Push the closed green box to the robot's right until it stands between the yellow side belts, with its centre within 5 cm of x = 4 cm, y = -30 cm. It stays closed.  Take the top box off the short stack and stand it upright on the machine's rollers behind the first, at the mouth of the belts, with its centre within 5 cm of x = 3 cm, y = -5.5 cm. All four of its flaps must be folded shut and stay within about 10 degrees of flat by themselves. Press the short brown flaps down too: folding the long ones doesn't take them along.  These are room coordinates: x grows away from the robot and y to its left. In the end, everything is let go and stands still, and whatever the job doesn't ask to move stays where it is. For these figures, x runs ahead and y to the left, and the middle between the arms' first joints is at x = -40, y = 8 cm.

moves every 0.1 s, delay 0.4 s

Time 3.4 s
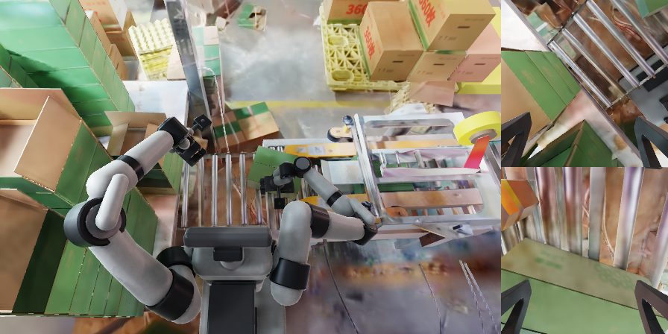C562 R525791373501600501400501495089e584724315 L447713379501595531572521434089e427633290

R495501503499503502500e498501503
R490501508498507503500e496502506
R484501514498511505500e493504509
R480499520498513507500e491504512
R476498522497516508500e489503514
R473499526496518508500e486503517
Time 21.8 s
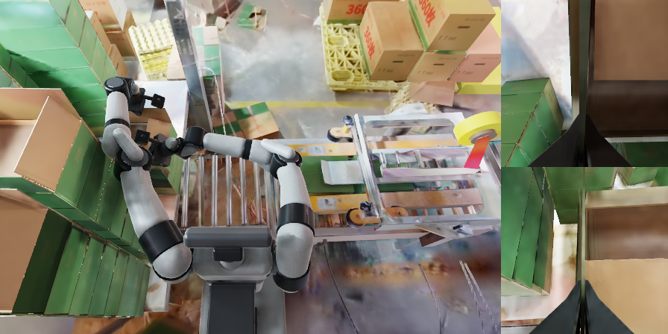C562 R406725379420560503504500600002e525691353 L390726426487599504496504400002e424664338

L498498500
hold
hold
hold
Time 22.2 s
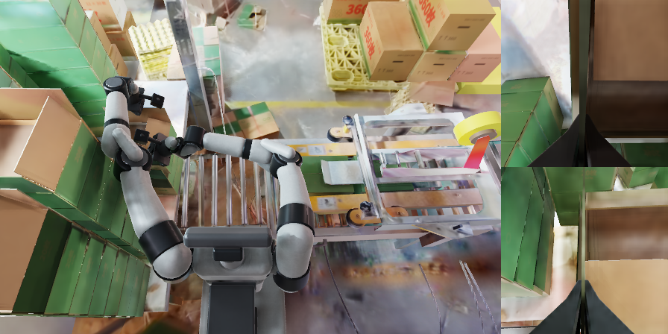C562 R405725379420560503504499600002e525690353 L390725426486599505496504400002e424664338

R508499503502499500499 L505495502501500501499
R515497505503499500499 L511491504502499501499
R527496508504498500499 L523487507504499500499
R535496510505498499499 L531485508506498499499
R534496511505499499499 L530486509506499499499
R534498508503499500499 L530492506504499499499
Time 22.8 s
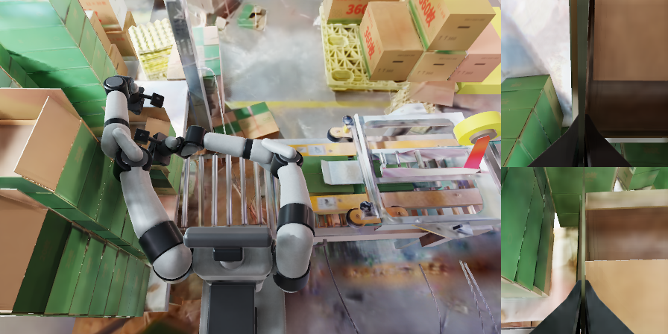C562 R408723380419559504502497600002e530689353 L392723426484599505497505400002e425662337

R536500505 L532499504
R540503504500499499499 L537503503501499499499
R541506505 L539504503
R540507503499500499499 L539505502500500500499
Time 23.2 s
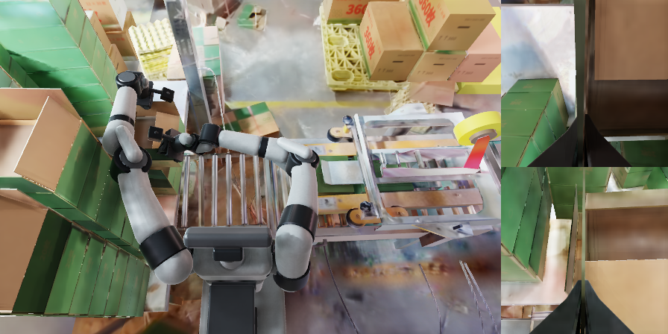C562 R419721382419558505500492600002e540687351 L402718428485598510500510400002e426658334

R540508502 L539508501
R527508502 L526507500
R527509501498500499499 L526508499499500499499
R532507500498500500499 L529508498
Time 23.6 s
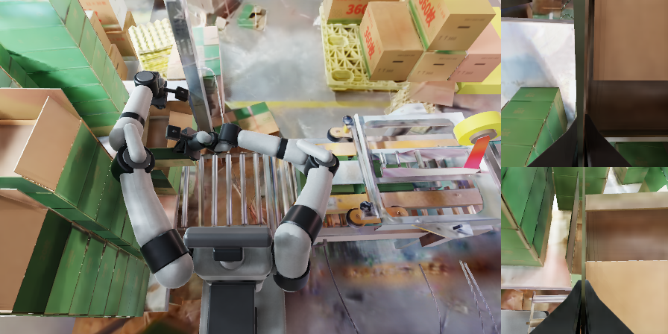C562 R436721383419558503498492600002e553685347 L418720429485598509501509400002e429655334

R540508500497500499499 L539511498
R528508502 L528507500
R527508502498501499499 L527507500499500500499
R532506500 L529508498
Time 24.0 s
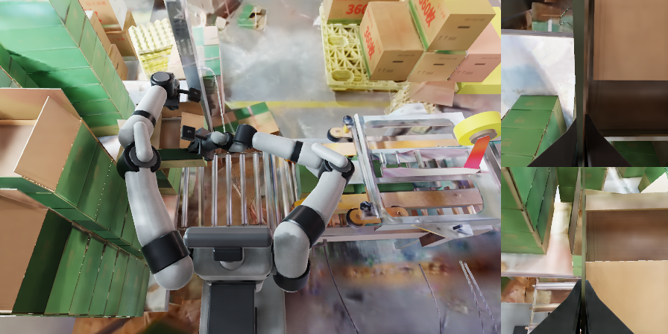C562 R445722382419558501497493600002e561684343 L426722428485599508503508400002e433655335

R541508500497500499499 L539511497498500499499
R529509502 L527508499
R527512502 L525511499
R531514500 L527516498499499500499
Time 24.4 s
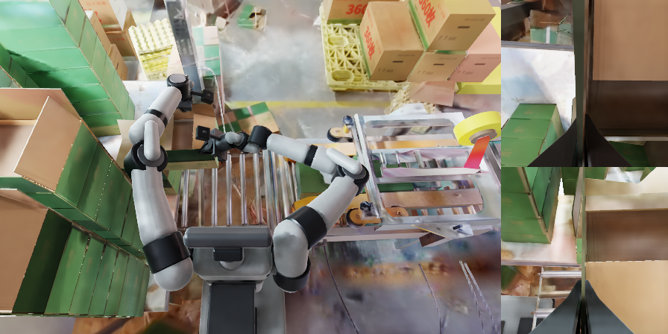C562 R456723382419558500496495600002e569682337 L437724428484599506503507400002e437655336

R538518500498500499499 L536521497
R539525501497501498499 L537525497
R536528500 L534527497
R534529499 L533529496
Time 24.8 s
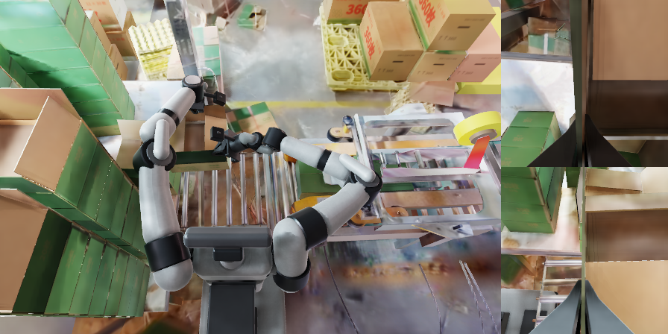C562 R469726382419558498495497600002e577681329 L449728427484599505504506400002e443656338

R523520500 L521520497
R523520500 L521519497
R527522500 L525523498500499499499
R534530500 L533529497
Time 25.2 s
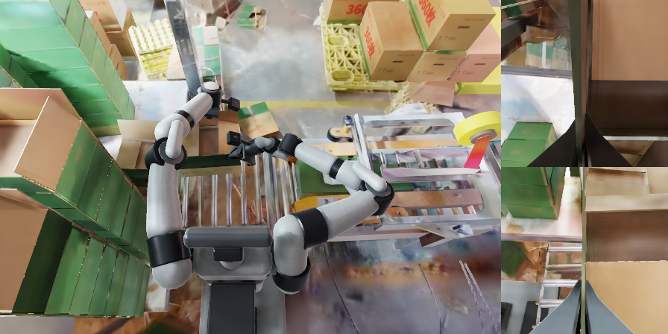C562 R480734382419558497495498600002e581681323 L460735427484599505503506400002e447659340

R526524500498502499499 L524521496
R523522499 L523520496500500499499
R526520501 L524523497
R534528500 L532529496
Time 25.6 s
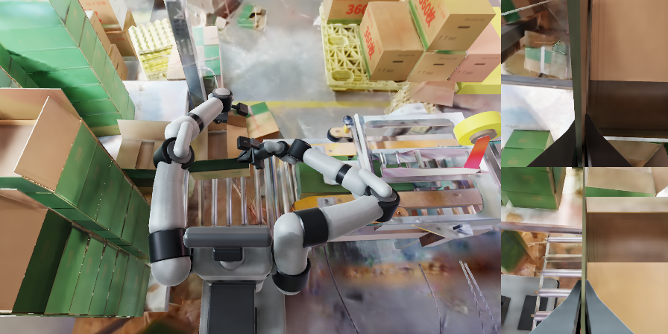C562 R488740381419558497494498600002e584682319 L469742426484598505504506400002e451663343

R526524499498502498499 L524521495
R524523499 L525521495
R527521501 L524523497
R533527500 L532529496
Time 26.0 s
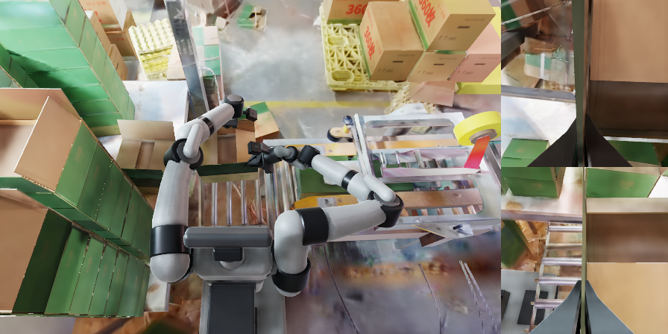C562 R498749381419558497495498600002e586684316 L478750426484599506504507400002e457668345

R526522499 L525521494
R524521498 L524521493500501500499
R526520499 L524523495
R533527498 L532529494
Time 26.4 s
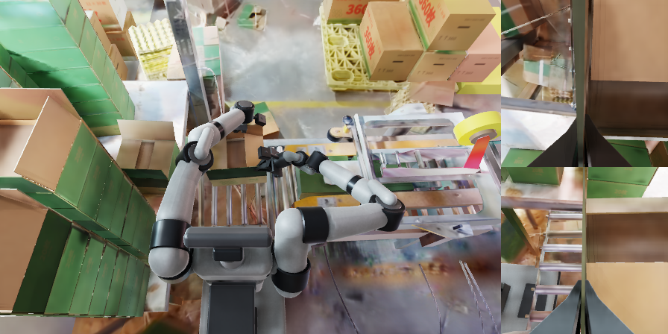C562 R506756381418558497494498600002e587685314 L486757426484598506505507400002e463674346

R527522497 L525521493
R525521494 L525521489
R526520493 L524523489
R532526490 L531528486
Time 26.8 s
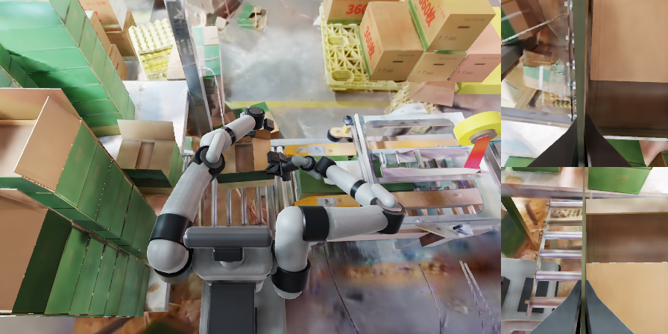C562 R514763380418558497494497600002e588688313 L494764425483598507505508400002e470680346

R526521492 L525520487
R522520491 L522518486e508509498
R518517492 L518519488e507510499
R519519490 L519522486
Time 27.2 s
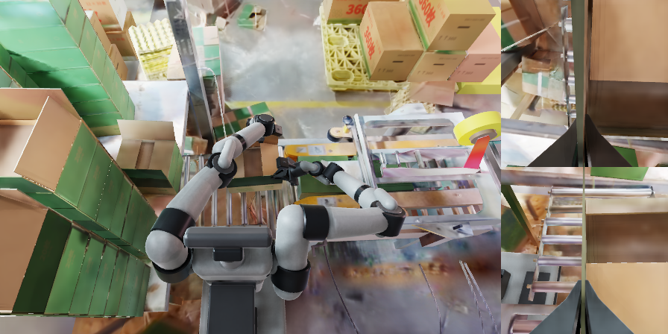C562 R524771377418558497495498600002e589690312 L504772422483598507505508400002e479687345

R519519491 L519518487
R516516495 L515515491
R512514497 L512514493
R508512498 L508514494
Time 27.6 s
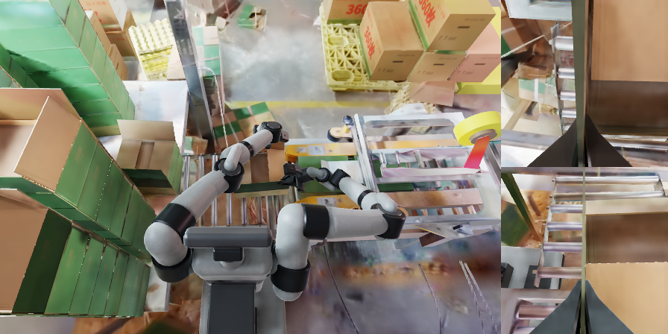C562 R529777374418557496494499600002e590692311 L509778419483598507505508400002e483691343

R507511499 L507511495
R507511499 L507510494e488510507
R508511498 L507509494e488511506
R508512498 L508509494
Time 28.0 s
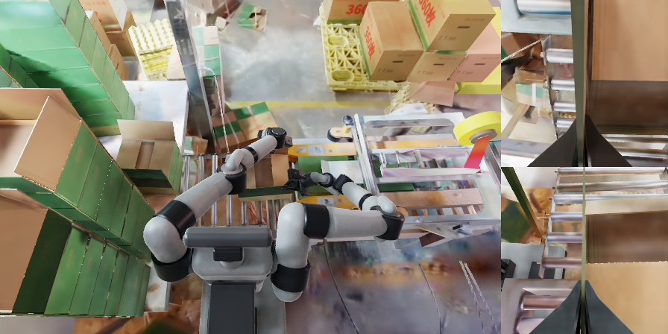C562 R531780373418558496494499600002e590694311 L511781418484598507505508400002e484694344

R509513498 L508509493
R509514498498501497499 L509509492498501498499
R510514497498501497499 L509508492498500497499e492509503
R510512497498501497499 L510507491498500497499e492509503
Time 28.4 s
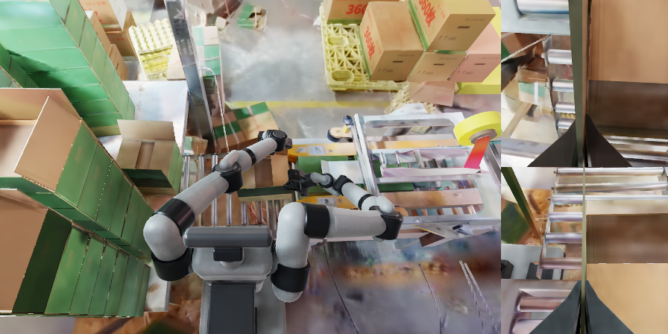C562 R531781373418557497494497600002e590696311 L511783418482598509504510401002e481697346

R509510496498501497499 L510506492498501498499
R508509496498501498499 L509506491497501498499
R508509496498501498499 L509505492497501498499
R508509497498501497499 L509505491497501498499
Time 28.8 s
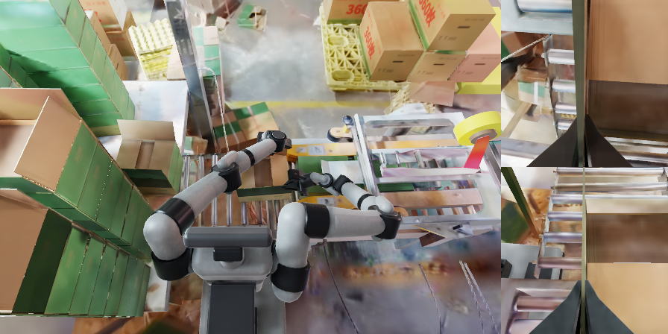C562 R531782374418557497494497600002e589696312 L511785418483598509505510401002e480698346

R507507497 L507504493498500498499
R506507497 L506503494498500498499
R504504498 L505502496
R502502499 L504502497
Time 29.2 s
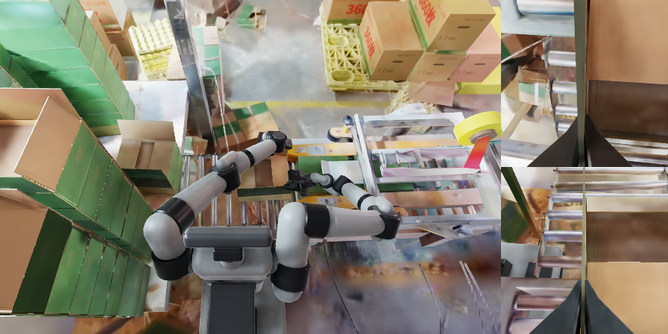C562 R531783374418557496494497600002e589697312 L511785418483598509505510401002e480699347

R502502499 L502502497
R502502499 L501502498
R502502500 L501501497
R502501500 L501501498
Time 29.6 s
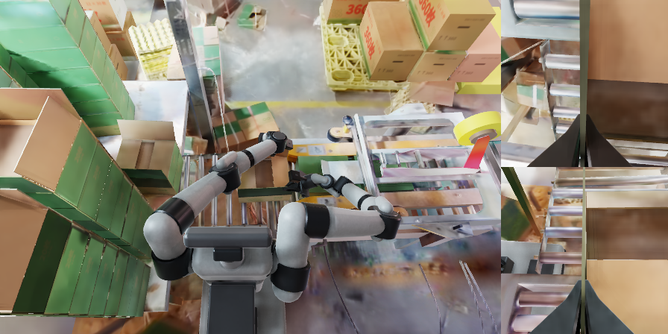C562 R532784373418558496494498600002e589697312 L512785418483598509505509401002e480699347

R502502500 L503501497
R502502500 L501501498
R502501500 L501501498
R502501500 L501501498
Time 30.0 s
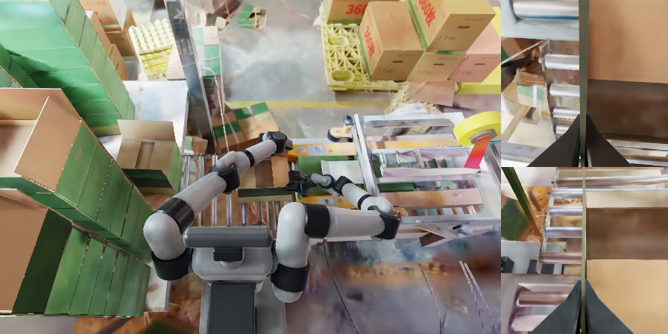C562 R532784373419558496494498600002e589697312 L512785417484598509504510401002e479699347

R502501500 L501501498
R502501500 L501501498
R502501500 L501501498
R502501500 L501501498
R502501500500500500525 L501501498499500500518
R502501500500500500525 L501501498499500500518
R497498499500500501518 L500499501500500500514
R488495499501499503500 L498497505
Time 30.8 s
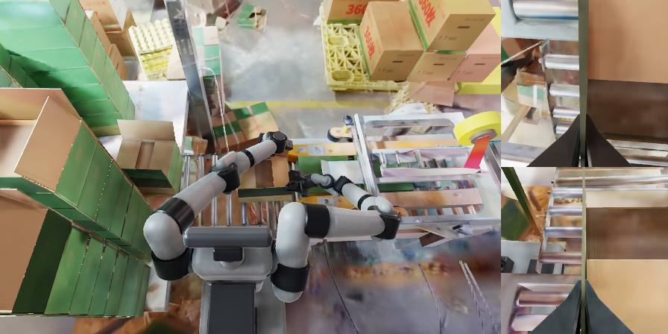C562 R533784373419559496494499600005e590697311 L512786417483598508505509401004e480699346

R490495500501499503500 L497498504
R493497501 L499499502
R495498500
R508486500 L493486504500501495500
